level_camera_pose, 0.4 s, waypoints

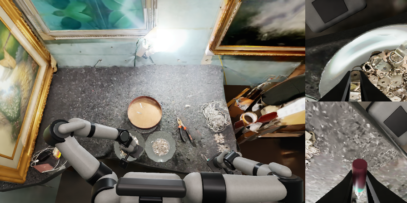R 319 1119 224, -11 98 15, -79 0 -62, 16. L -114 1136 287, 0 100 1, -88 -1 47, 13. Camera 1160, 0 88 48, 100 0 0
R580780306489598515421500438016 L472784322500600501412499547013

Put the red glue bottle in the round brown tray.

R580780306489598514421500439004 L472777322500600500411499546000
